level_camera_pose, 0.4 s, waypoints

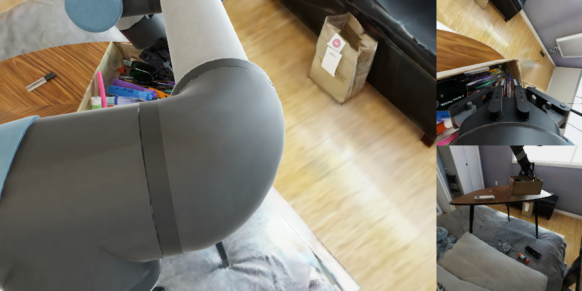R -61 672 532, 54 81 -21, 73 -58 -37, 20. Camera 788, 0 87 49, 100 0 0
R485668383554581479573442463020

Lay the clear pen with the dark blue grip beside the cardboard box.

R489674382554581479573442463020
